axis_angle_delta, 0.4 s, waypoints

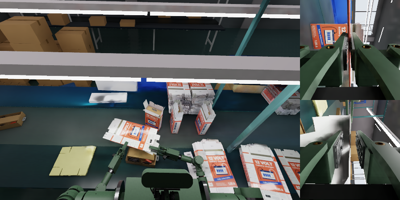R 392 39 256, 28 96 0, 5 -2 100, 19. L 423 236 256, 94 -35 -5, 5 -1 100, 4. Camera -75 57 1292, 69 0 -72, 1 -100 1

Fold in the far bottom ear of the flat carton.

right position: 0.3 1.4 0.0; rotation: -0.29 -0.89 0.36 0.3; gripper: 2.1
left position: 0.0 0.0 0.0; rotation: -0.75 0.41 0.52 0.1; gripper: 0.0
